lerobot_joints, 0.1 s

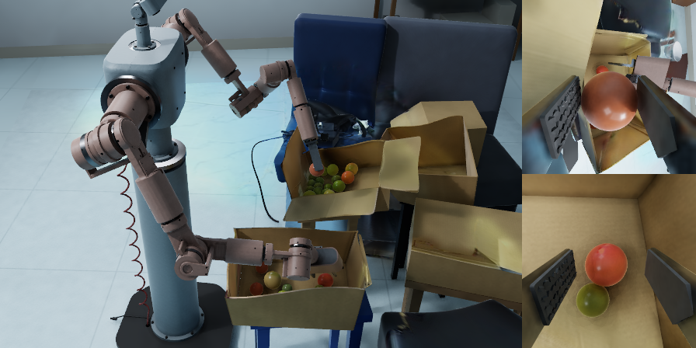R joints -63 76 79 -61 51 72 -95, 552 -205 107, 24 53 -81, 97 -6 24, 60. L joints -129 -100 142 -99 -25 88 -71, 517 -9 373, 33 -55 -77, -4 -82 57, 45. Camera 488 -1562 1400, -8 82 -56, 100 10 0
{"right_j1.pos": -62.6, "right_j2.pos": 75.7, "right_j3.pos": 78.9, "right_j4.pos": -60.5, "right_j5.pos": 51.3, "right_j6.pos": 71.9, "right_j7.pos": -94.9, "right_grip.pos": 73, "left_j1.pos": -129.4, "left_j2.pos": -100.2, "left_j3.pos": 141.7, "left_j4.pos": -98.7, "left_j5.pos": -25.3, "left_j6.pos": 88.1, "left_j7.pos": -70.6, "left_grip.pos": 55}

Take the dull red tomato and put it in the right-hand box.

{"right_j1.pos": -62.6, "right_j2.pos": 75.7, "right_j3.pos": 78.9, "right_j4.pos": -60.5, "right_j5.pos": 51.3, "right_j6.pos": 71.9, "right_j7.pos": -94.9, "right_grip.pos": 74, "left_j1.pos": -129.4, "left_j2.pos": -100.3, "left_j3.pos": 141.7, "left_j4.pos": -99.6, "left_j5.pos": -25.9, "left_j6.pos": 87.3, "left_j7.pos": -70.2, "left_grip.pos": 52}
